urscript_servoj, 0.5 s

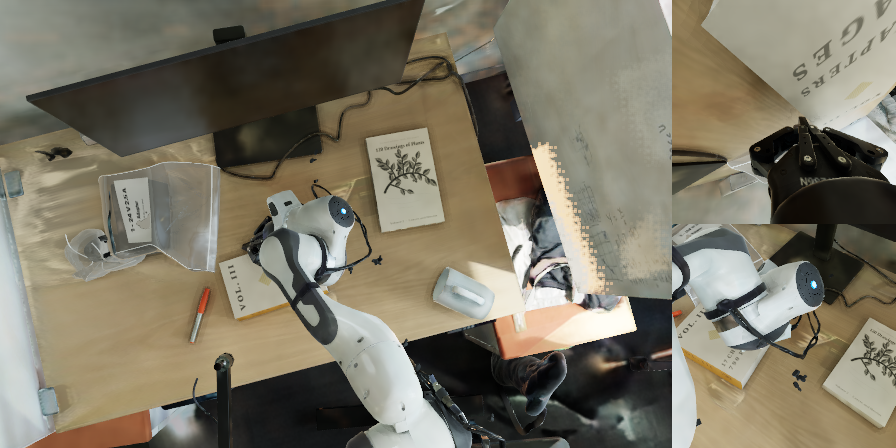R joints 12 79 12 -49 39 126 -74, 702 384 31, -10 67 -73, -86 30 40, 0. Camera 617 168 1408, 9 0 -100, -11 -99 -1
servoj([0.2151, 1.3846, 0.2130, -0.8467, 0.6824, 2.1998, -1.2905])
rq_move(255)

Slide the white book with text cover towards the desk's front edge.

servoj([0.1960, 1.4090, 0.2077, -0.7929, 0.6523, 2.1455, -1.2929])
